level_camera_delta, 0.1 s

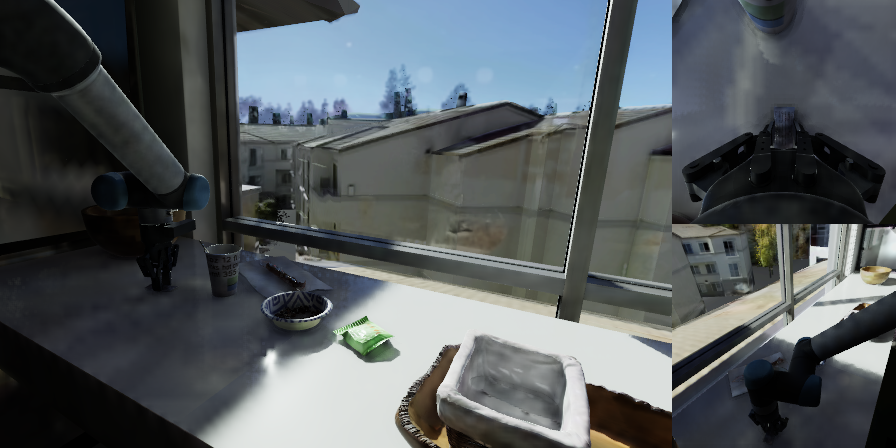R -436 359 880, 1 100 0, -19 0 -98, 28. Camera 380, 0 22 98, 100 -2 0

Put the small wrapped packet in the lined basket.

R500497500500500500472
